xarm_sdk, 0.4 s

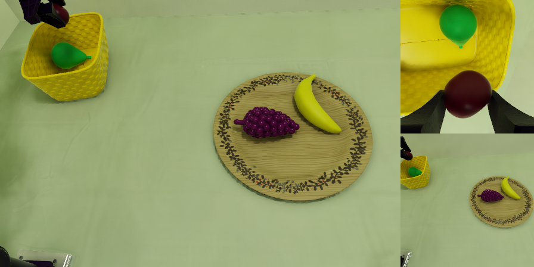R 506 39 169, 32 -8 -95, 94 15 30, 47. Camera -31 -333 511, 54 12 -83, 5 -99 -11
arm.set_servo_cartesian([506.0, 38.9, 168.7, 162.3, 7.0, 96.8])
arm.set_gripper_position(391)

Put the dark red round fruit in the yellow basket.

arm.set_servo_cartesian([511.7, 32.6, 150.2, 164.0, 8.6, 99.4])
arm.set_gripper_position(29)
